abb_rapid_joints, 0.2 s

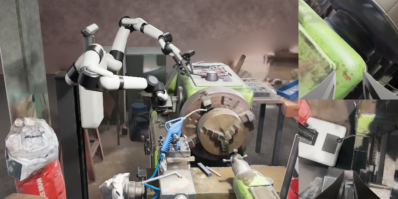R joints -48 74 -50 -122 20 10 -71, 368 -130 -51, -18 52 -84, 95 30 -2, 9. L joints 20 145 61 -121 129 34 3, 524 140 81, 60 -23 -76, -57 -79 -22, 32. Camera 494 -1751 610, -10 93 -34, 99 11 0
T_ROB_R: MoveAbsJ [-47.9,73.8,-49.5,-122.4,19.6,9.9,-71.4], vmax, fine, tool0;
T_ROB_R: g_MoveTo 9.2;
T_ROB_L: MoveAbsJ [19.5,145.5,60.8,-121.2,129.5,34.3,3.1], vmax, fine, tool0;
T_ROB_L: g_MoveTo 32.4;

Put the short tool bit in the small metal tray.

T_ROB_R: MoveAbsJ [-48.8,74.8,-52.6,-125.6,12.3,15.0,-69.1], vmax, fine, tool0;
T_ROB_R: g_MoveTo 0.0;
T_ROB_L: MoveAbsJ [23.9,150.2,64.0,-113.7,134.3,35.8,9.5], vmax, fine, tool0;
T_ROB_L: g_MoveTo 34.4;
